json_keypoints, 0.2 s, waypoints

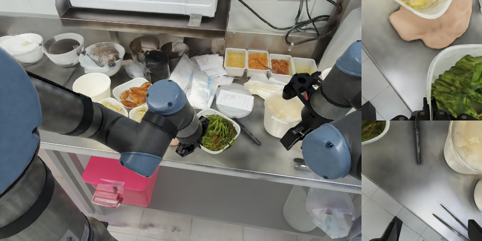R 335 -252 148, 19 4 -98, 64 -76 9, 87. L 331 16 75, 34 -21 -92, 78 -48 40, 5. Camera -142 -21 714, 65 12 -75, 17 -99 -1
{"right": {"points": [312.5, -257.2, 265.3, 301.0, -211.4, 142.6, 369.4, -293.3, 152.5]}, "left": {"points": [290.8, 40.8, 184.9, 341.2, 9.5, 79.9, 321.4, 21.6, 69.8]}}

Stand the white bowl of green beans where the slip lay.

{"right": {"points": [312.7, -257.0, 265.4, 301.1, -211.3, 142.7, 369.6, -293.3, 152.5]}, "left": {"points": [291.1, 39.6, 163.6, 340.2, 10.6, 57.5, 324.3, 19.8, 49.5]}}
